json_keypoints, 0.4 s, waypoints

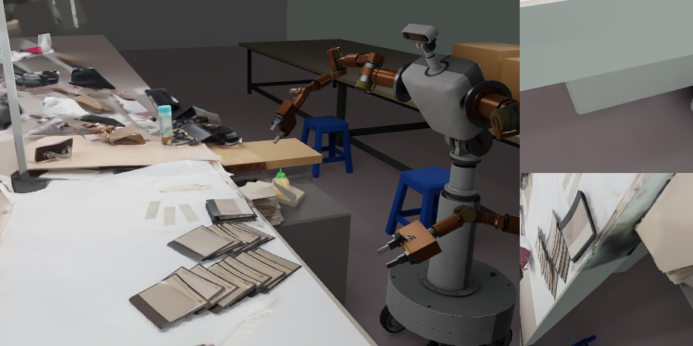R 637 -537 204, 73 40 -55, -35 -47 -81, 84. L 656 389 52, 84 -25 -48, -31 -95 -3, 84. Base. Head 0 39. Camera 1562 1588 862, -35 -87 -34, -93 37 0
{"right": {"points": [549.1, -584.7, 269.7, 655.5, -512.8, 245.6, 618.8, -561.5, 161.6]}, "left": {"points": [555.8, 419.7, 110.1, 640.2, 339.6, 50.4, 672.2, 438.5, 53.6]}, "base": [0.0, 0.0, 0.000], "head": [0.000, 0.673]}

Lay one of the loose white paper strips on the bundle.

{"right": {"points": [548.9, -584.9, 269.8, 655.5, -513.1, 245.7, 618.7, -561.6, 161.7]}, "left": {"points": [662.1, 408.7, 212.1, 729.7, 311.2, 157.4, 775.2, 403.4, 146.9]}, "base": [0.0, 0.0, -0.001]}
